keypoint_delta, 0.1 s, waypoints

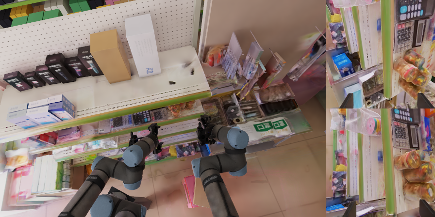R 118 961 353, -37 81 46, -13 -54 83, 88. L -101 961 320, 28 79 55, -12 -54 84, 88. Camera 868, -8 89 44, 100 9 0

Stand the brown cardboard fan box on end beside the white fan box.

R510527486499500502499498501 L508525491502505498501502496
